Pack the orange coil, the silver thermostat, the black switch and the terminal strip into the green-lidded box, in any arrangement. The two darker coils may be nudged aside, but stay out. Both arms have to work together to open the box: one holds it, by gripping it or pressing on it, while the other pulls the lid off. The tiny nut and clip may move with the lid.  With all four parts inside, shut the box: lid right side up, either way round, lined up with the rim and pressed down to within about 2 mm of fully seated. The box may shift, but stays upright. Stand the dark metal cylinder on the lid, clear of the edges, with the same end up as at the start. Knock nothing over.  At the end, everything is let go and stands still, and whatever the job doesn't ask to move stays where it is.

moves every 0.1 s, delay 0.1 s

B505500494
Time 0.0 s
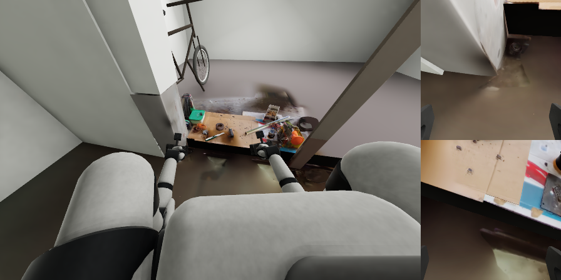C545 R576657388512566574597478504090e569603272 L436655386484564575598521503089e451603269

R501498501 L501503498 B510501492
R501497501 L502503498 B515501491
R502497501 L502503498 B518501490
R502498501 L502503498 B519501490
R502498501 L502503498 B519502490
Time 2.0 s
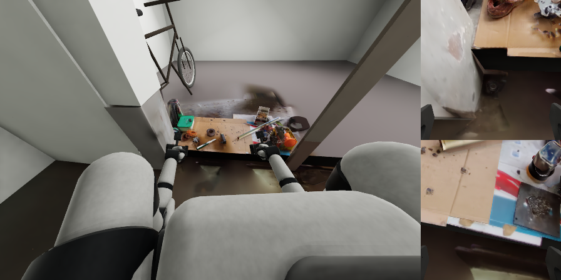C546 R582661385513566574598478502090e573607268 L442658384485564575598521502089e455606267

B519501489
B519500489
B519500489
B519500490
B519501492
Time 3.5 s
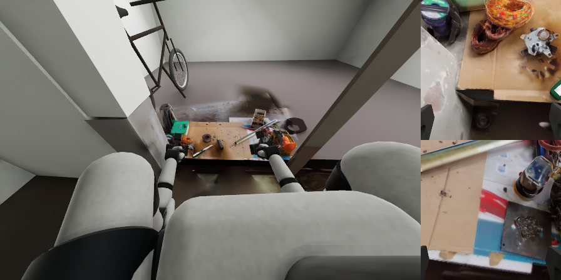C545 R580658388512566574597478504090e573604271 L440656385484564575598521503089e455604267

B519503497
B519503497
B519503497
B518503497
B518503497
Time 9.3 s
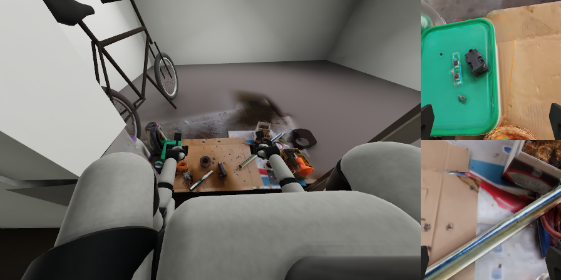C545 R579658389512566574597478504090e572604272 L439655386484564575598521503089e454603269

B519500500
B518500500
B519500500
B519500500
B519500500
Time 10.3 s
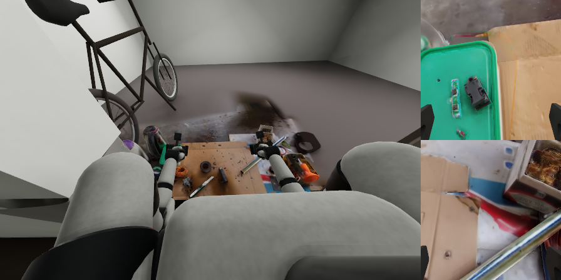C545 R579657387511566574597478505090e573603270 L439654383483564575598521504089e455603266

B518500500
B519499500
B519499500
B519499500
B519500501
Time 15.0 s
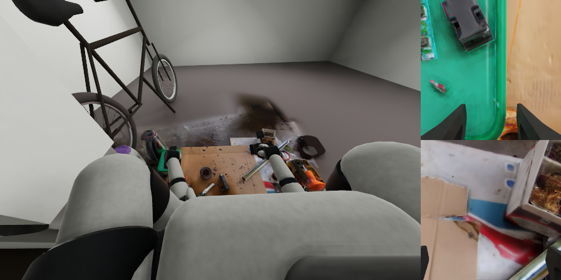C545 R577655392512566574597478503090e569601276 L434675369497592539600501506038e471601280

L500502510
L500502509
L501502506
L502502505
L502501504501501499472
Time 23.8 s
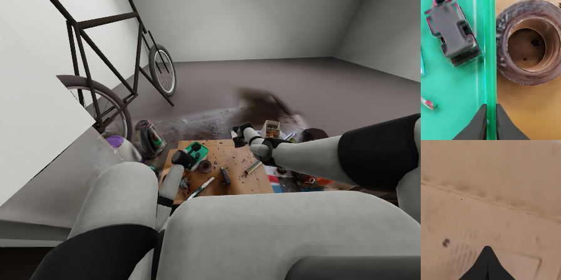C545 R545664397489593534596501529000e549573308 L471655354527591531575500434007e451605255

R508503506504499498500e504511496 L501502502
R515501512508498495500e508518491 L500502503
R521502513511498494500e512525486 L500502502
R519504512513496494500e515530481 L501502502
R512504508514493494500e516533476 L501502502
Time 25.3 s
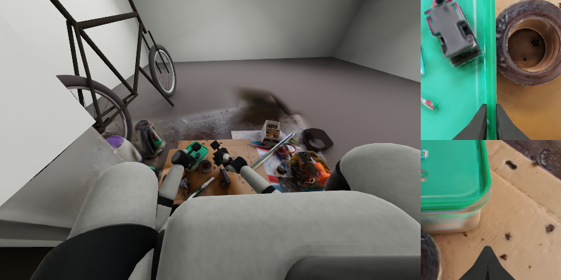C545 R495654365445554564572492569000e568605267 L471655354527591531575500434007e451605255

R463489453499493512500e506507476 L500502503
R478493472500496507500e503505486 L501502502
R492498489500499503500e502503494 L501502502
R499501498 L501502502
L501502502
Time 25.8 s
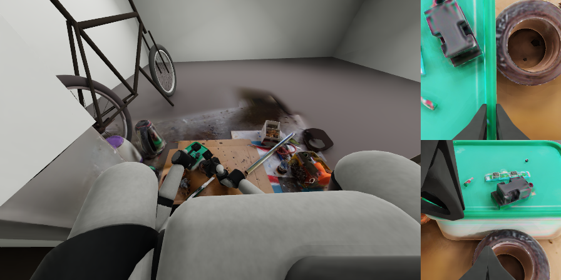C545 R485650351435548559568501574000e570606259 L471655354527591531575500434007e451605255

L500502502
L501502502
L501502502
L501502502
L501502502
L500502502
L500502502
R500502501 L501502502
R500502500 L501502502
R500502500 L501502502
R500503500 L501502502
R500504500 L501502502
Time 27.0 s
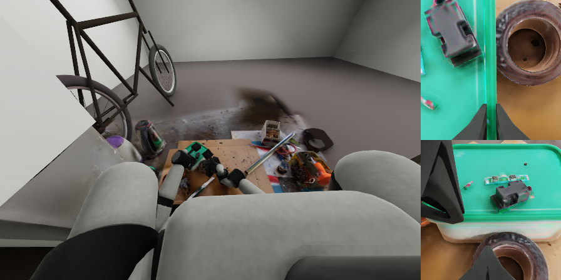C545 R485650352435547559568501574000e570606259 L471655354527591531575500434007e451605255

R500504500 L501502502
R498508502 L500502503
R495512505 L500502502
R491523509 L501502502
R487524514 L501502502
R487521515 L501502502
R486517514 L501502502
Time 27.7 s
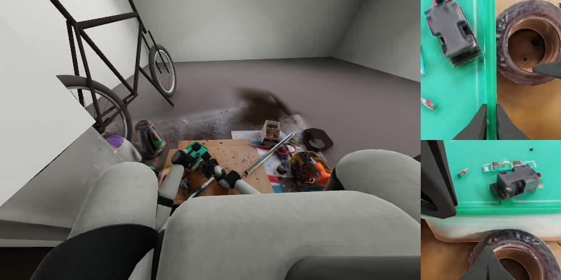C545 R482658355435548559568501573000e565607262 L471655354527591531575500434007e451605255

R487511512 L501502502
R489506510 L500502502
R491503508 L500501501
R491502508 L501501499
R493503506 L502500498
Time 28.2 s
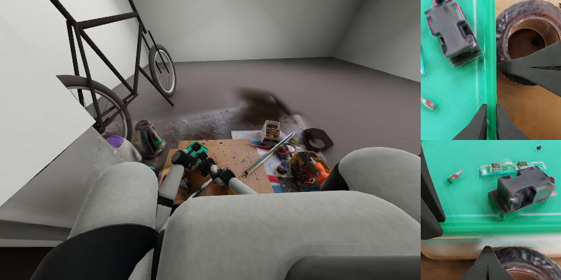C545 R477662359435548559568501573000e558606267 L471655354527591531575500434007e451605254

R494502505 L502499498
R496501503 L502498499
R497502502 L503498499
R498501503 L504496499
R498501503 L504494500
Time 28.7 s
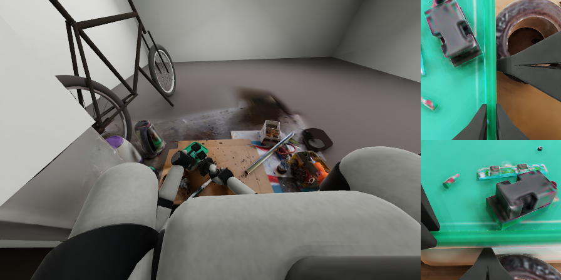C545 R476662360435548559568501574000e557606268 L470655353526591532575501434007e451605254

R498501504 L505493500
R498501504 L505492501
R498500505 L506491501
R498499505 L506490502
R498499505 L506491502
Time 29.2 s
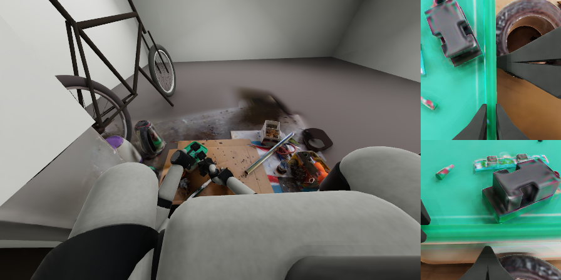C545 R475663360435548559568501574000e556606268 L470653352526591531575501434007e450605254

R498499504 L506490502
R498499504 L505488503
R499500504 L505487504
R499500504 L506487504
R500500504 L507487504
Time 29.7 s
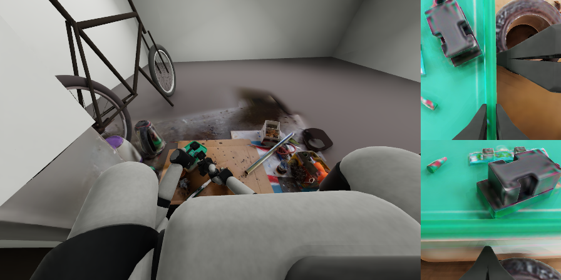C545 R475663360435548559567501574000e556606268 L469650352525592530576501435007e448604254

R501501503 L507488504
R499504499 L500488506
R499506496 L499487508
R499504497 L500489508
R499504498 L501492507
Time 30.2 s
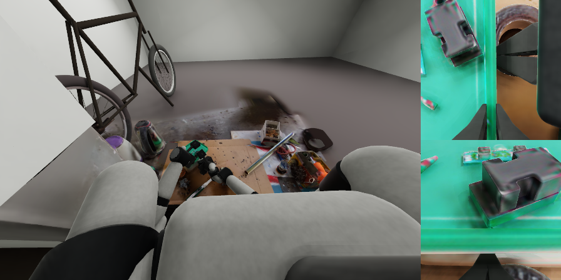C545 R475662362435548559568500574000e556606269 L471648352527592529575499433007e447603255

R500505498 L501493506
R500504498 L501493506
R500503499 L501493506
R500504499 L500496505
R500504499 L500499502
R500503499
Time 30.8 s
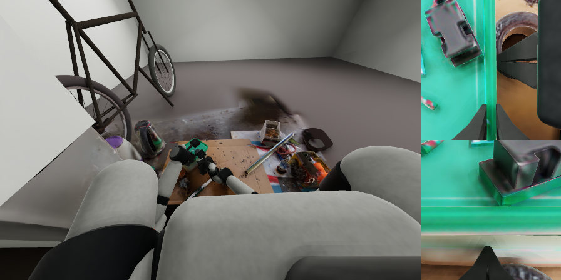C545 R475662362435548559568500574000e556606269 L471646353527591531574500433007e446603256

R500503500
R500503500 L500502501
R500503500 L500502501
R500502500 L500503500
R500503500 L500503500
R500503500 L500503500
R500502500 L500503500
R500502500 L500503500
R506495495 L500503500
R512486489 L500503500
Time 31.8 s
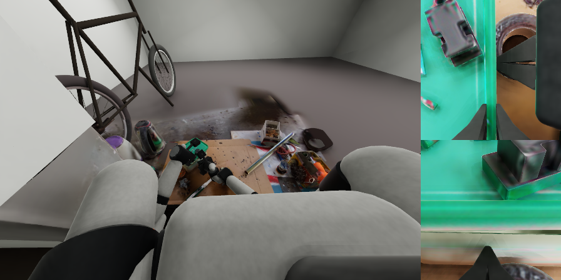C545 R475660361435547559568500574000e558606267 L471645353527591531574500433007e446603256

R520483484 L500503500
R527487480500500500500 L500503500
R529488479 L500503500
R518497486 L500503500
R521500490500500500500 L507503500500503500493
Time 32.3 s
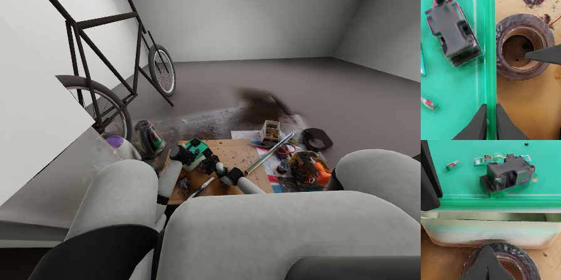C545 R484650355434545560567500574000e569606260 L471645353527591531574500433007e446603256

R529498490501499502500 L514504500500505500493
R538495489502498502500 L519503501500507500493
R525500492 L511502502501504501493
R522500491500499501500 L518502503501507501493
R527495491501498503500 L528503502501510501493
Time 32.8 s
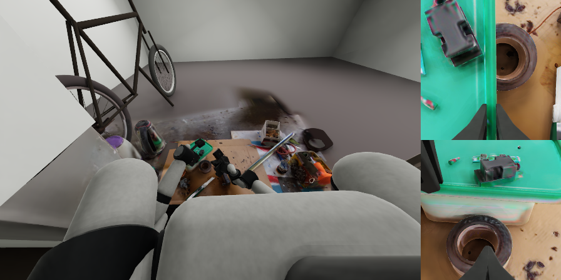C545 R497647351431542559565501576000e582603254 L478646353530591527569499427007e447602258

R537494490503498503500 L536504502501513500493
R526501492 L522502504502508500493
R522501489500498502500 L521501505502508501493
R527495489501498504500 L528503504501511501493
R537493491503498502500 L538502504501513500493
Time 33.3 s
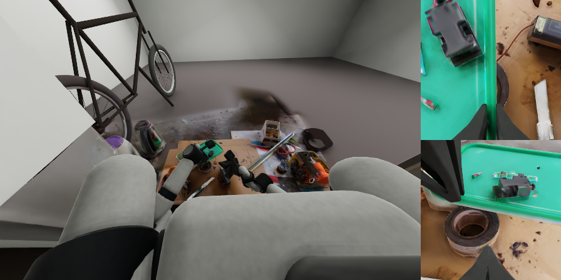C545 R510644348428537559564501577000e590600249 L491648352534592522556499417007e448601262

R524500492 L523500505502508500493
R521500490500498502500 L523501504502508500493
R527496489501498504500 L527505503501509500493
R536495489502498503500 L536506502501511500493
R523500491 L524502504502508500494
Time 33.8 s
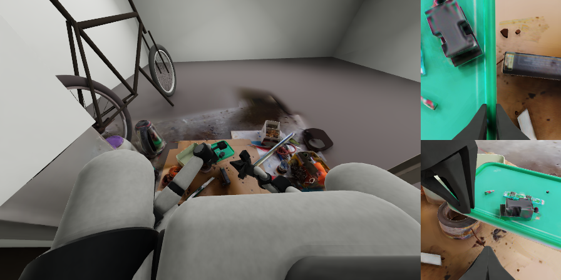C545 R526640345425532559562501579000e601593244 L506649353537592516542499409007e452600268

R521499490501498502500 L520506505502506500494
R527494490502498503500 L521513505501505500494
R536495490502498502500 L528517502501505500494
R522500491 L521509502502504499494
R521500490500498502500 L517511505502502499494
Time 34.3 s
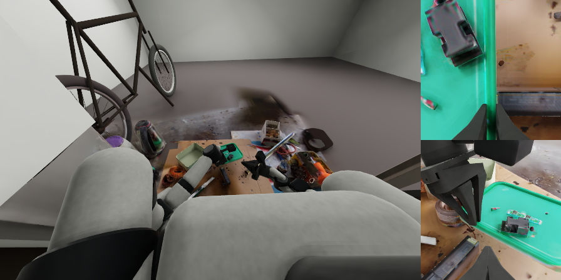C545 R540636342423527558560500580000e609585241 L517654353538592511533498405007e458600272

R528497490501498503500 L516519505
R537497490502498502500 L520525502
R523500492 L515516502
R518503491500499501500 L516520501
R520499492501499502500 L519527502
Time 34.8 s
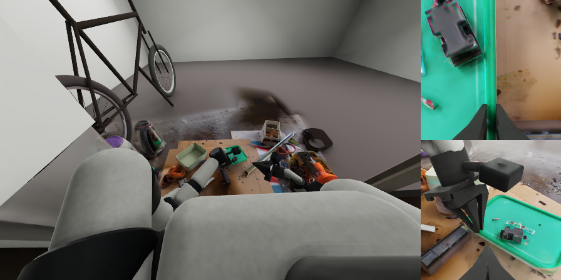C545 R553633339420522556558500582000e614578239 L524662355538592512532499405007e465601273

R518500495 L517524500
R507503497e507492506 L509517500
R500503498e505495507 L502514504
R501502501 L501512503
R503499504 L501509502
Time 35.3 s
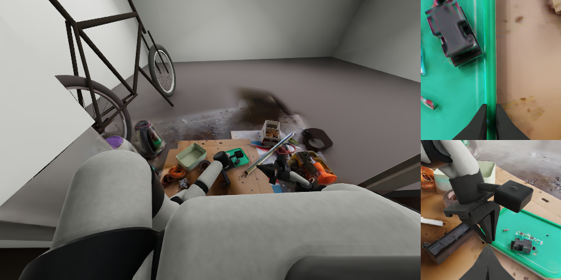C545 R556633335419521554556501583000e617574239 L529671355539591512531499405007e471602274

R503500504 L501505501501500500520
R502501503 L501504500501500500520
R502501502 L500504500501500500516
R501502501 L500505500
R500503500 L500505500
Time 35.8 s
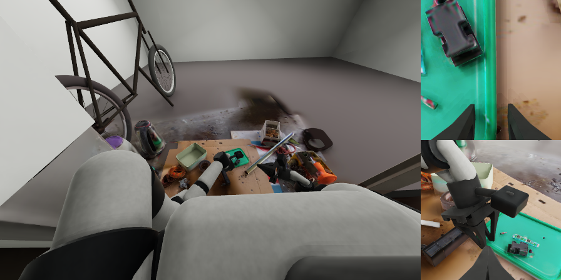C545 R557633336419521555557501582000e617574240 L529671355539591513532500405025e472602274

R500503500 L500503500
R500503500 L500503501
R500503500 L498498500
R500503500 L496492499
R500503500 L495484499500498500500
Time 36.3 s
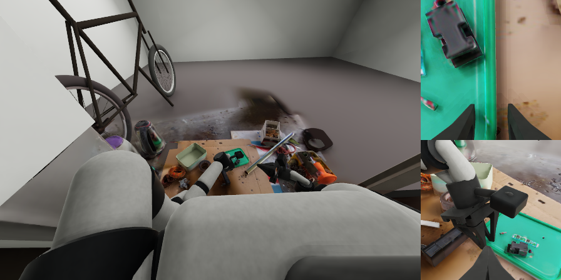C545 R557633336419521555557501582000e617574240 L530669356540591514531501405025e472602274

R500502500e503497506 L494482498498496501500
R500503500e504497507 L501483502498491502508
R500502500 L509485506498487503508
R500502501 L516483510499485502510
R500503499 L517483510500486501507
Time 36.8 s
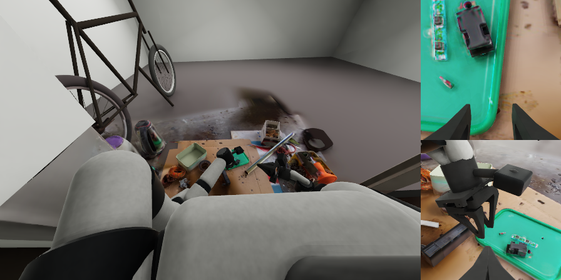C545 R557633337419521555557500582000e618573241 L530661357534593517547499412034e474602274

R500503499 L510490507500490501500
R500502500 L508494504499492501507
R500503500 L507495504499492501506
R500503500 L506495504499493501500
R500503500e502498506 L507494503499494501500
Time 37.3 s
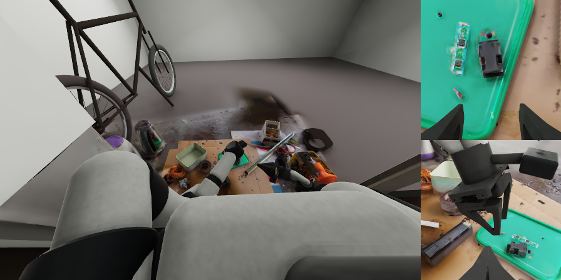C545 R557632337419521555557500582000e618572242 L535656360529593522560500420042e483600277

R500503500e502498506 L504497502499495501500
R501502501 L504497502500495501500
R501501502 L504497503500494501500
R500503500 L504499501499495501500
R499504499 L502501499498497500500
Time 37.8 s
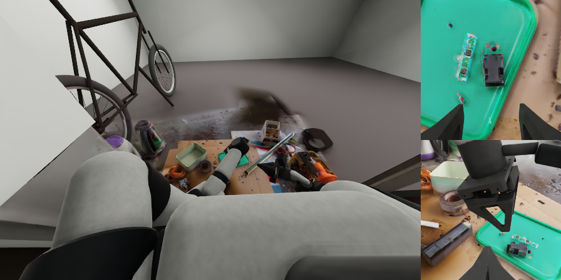C545 R557633337419521555557500582000e618571243 L537653362526593524566501425042e487599279

R500503500 L499502499
R500503499 L498503499
R500503499 L498503499
R500503500 L498503499
R500503500 L499503500e503503498
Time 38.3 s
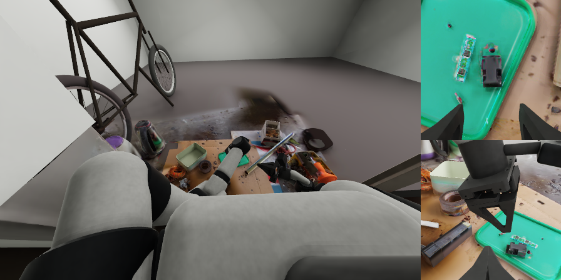C545 R557633337419521555557500582000e618571243 L537653361526594524567500426042e488599279

R500502500 L500503500e504504497
R500502500 L502503499
R500502500 L502504498
R499502500 L501503499
R499502500 L501503499
R500503500 L500503500
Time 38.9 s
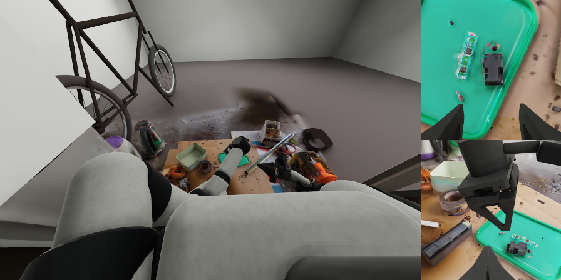C545 R557633337420521556557500582000e618571243 L536653362525594523568500427042e489599279

R500503500 L499502501
R499502500 L500502500
R500503500 L500502500
R501504500 L500502501
R500503500 L500502500
R499502500 L501502501
R500503500 L500503501
R500503500 L501502500
R500502500 L500503500
R500503500 L500503500
R500503500 L501508501
R500502500 L503512503
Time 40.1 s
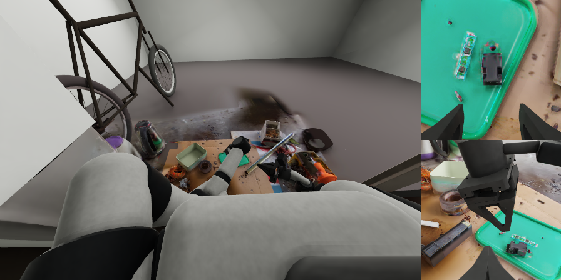C545 R557633337420521556557500582000e618571243 L537654362526594523568500426042e490598279

R500503500 L505521505
R500503500 L508526506
R500503500 L510528505
R500502500 L511527504
R500502500 L510521504
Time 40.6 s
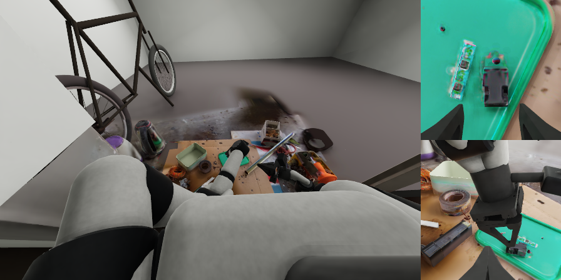C545 R557633337420521556557500582000e618571243 L539665365524594523568501427042e496597280

R500503500 L509516503
R500504500 L506510503
R500503500 L503507503
R500502500 L502504503501500500460
R500503499 L501502502501500500460
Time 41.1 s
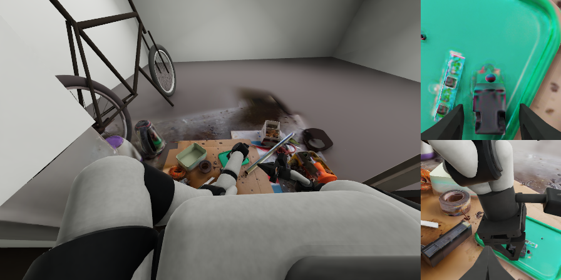C545 R557632337420521556557500582000e618571243 L542670365525594523568499426028e499595282

R500503500 L499501502501499501472
R500503500 L499502501500500500478
R500503500 L499502501500500500478
R500503500 L499502501500500500478
R500503500 L500495501
R500503500 L500489501
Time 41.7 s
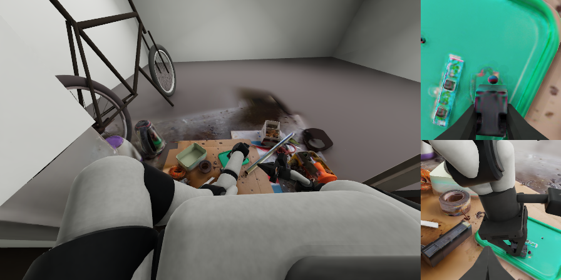C545 R557632337420521556557500582000e618571243 L542670365525594524568500426022e498595282

R500503500 L496477501
R500503500 L490469502
R500503500 L487472503
R500503500 L487480503
R500502500 L492493500
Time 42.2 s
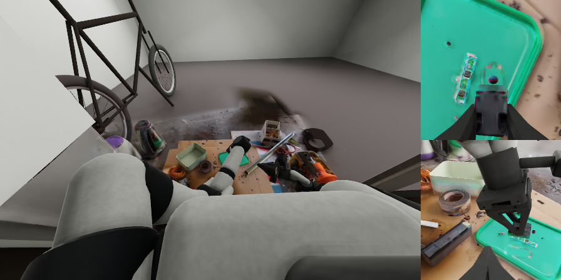C545 R558633337420521556557500582000e618571243 L540656366527593523567499426022e495596281

R500502500 L495500500
R500503499 L498503499
R499502500 L498503499
R500503500 L499502500
R500502500 L499502500
R500502499 L499502500
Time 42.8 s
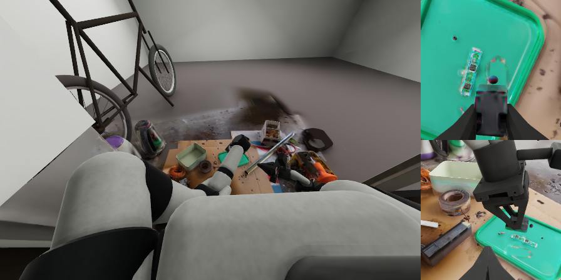C545 R558633337420521556557500582000e618571243 L539655366526594523567500426022e493596282

R500503500 L499503500
R500503500 L500503500
R500502500 L500503500
R500503500 L500503500
R500503500 L500502500
R500502500 L500502500
R500503500 L500502500
R500503500 L491500503501499501490
R500502500 L481498507
R500503500 L470497511502499502490
R500503500 L465496513503499503490
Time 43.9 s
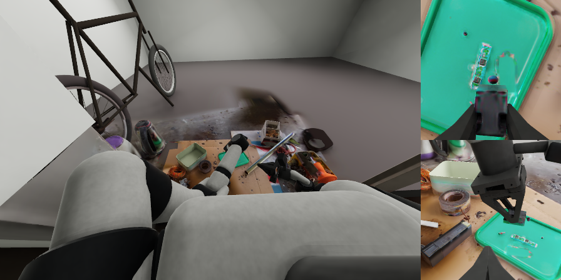C545 R558633337420521556557500582000e618571243 L533653368525594525567502426022e489597282

R500502500 L462497513503498503490
R500503500 L462497513502498503490
R500503500 L462497513502498503490
R500502500 L463497513503498503490
R500503500 L463499513503499503490
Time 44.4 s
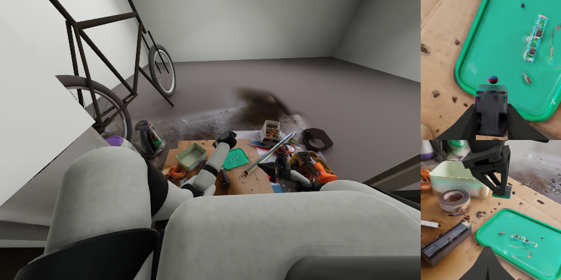C545 R558633337420521556557500582000e618571243 L515649374519593530570509429022e479598283

R500503500 L463501513502499502490
R500502500 L464500514502500502490
R500503500 L466501514503500502490
R500503500 L467503513503500502490
R500502500 L466504513
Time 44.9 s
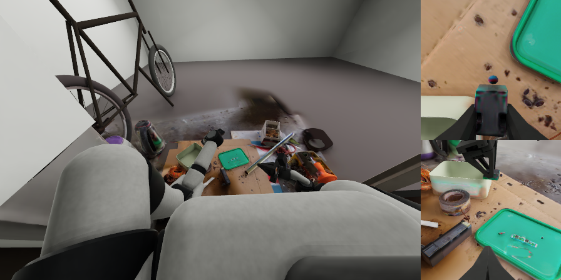C545 R558633337420521556557500582000e618571243 L497649380514593534571515431022e471597283

R500502500 L465504513502500501490
R500503500 L466503514503500502490
R500503500 L466505512502499502490
R500502500 L466505513502499502490
R500503500 L465505515503500502490
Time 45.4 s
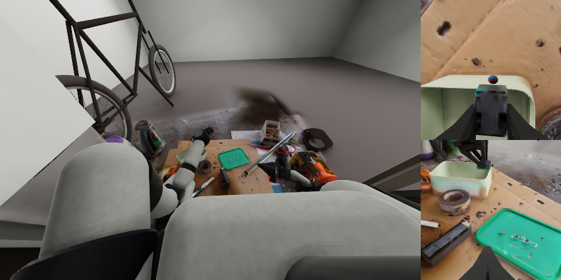C545 R558633337420521556557500582000e618571243 L481649385511592537571519432022e466597283

R500503500 L469506513503500502490
R500502500 L475515509
R500503500 L480523508
R500503500 L489532504
R500502500 L498536502
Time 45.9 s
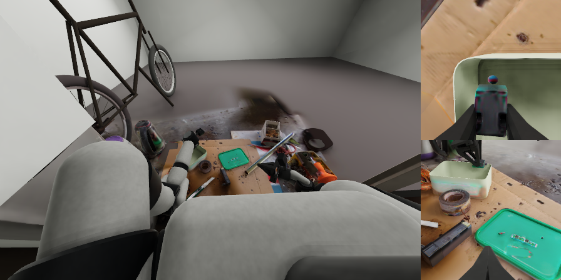C545 R558633337420521556557500582000e618571243 L466656389507592539571523433022e464596285

R500503500 L506531502
R500503500 L505526502
R500502500 L502515504
R500503500 L502509504
R500504500 L503505503502500499514
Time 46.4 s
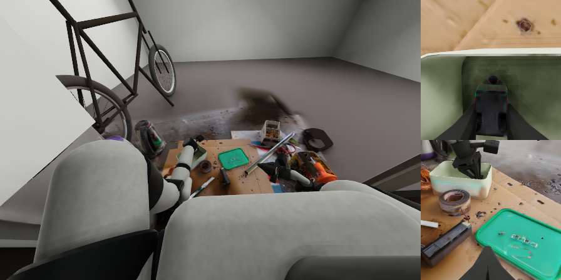C545 R558633337420521556557500582000e618571243 L466668389507592538571522433022e467595287

R500502500 L502502503502500500511
R500502500 L502503501501500499510
R500503500 L502503500
R500503500 L502503500
R500502500 L502503500
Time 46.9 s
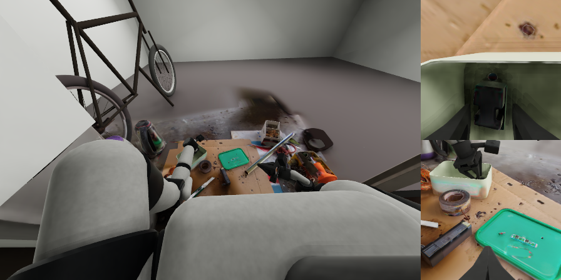C545 R558633337420521556557500582000e618571243 L466668390507592539571523433031e467594287

R500502500 L502494501
R500503500 L501484501
R500503500 L500471499
R500503500 L497464496
R500502500 L495463495
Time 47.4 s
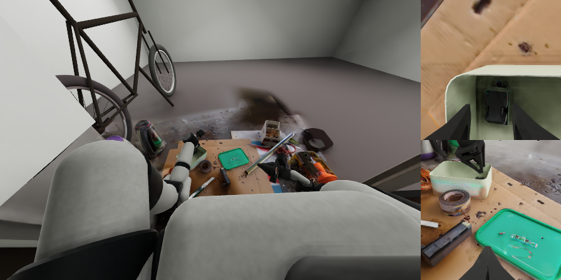C545 R558633337420521556557500582000e618571243 L468655391510591541571523433031e465595286

R500502500 L496463496
R500503500 L496471497
R500503500 L496477500
R500503500 L497490500
R500503500 L497499499
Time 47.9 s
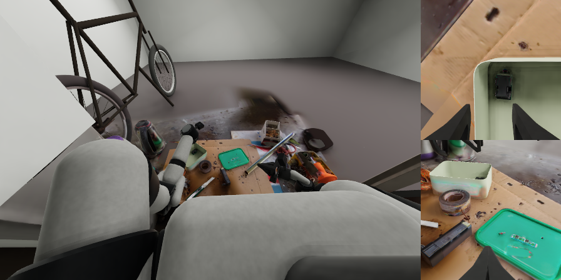C545 R558633337420521556557500582000e618571243 L468641391509591541571523433031e460594285

R500502500 L499504498
R500502500 L498504498
R500503500 L499504498
R500503500 L499504498
R500503500 L499503499
R500503500 L499503499
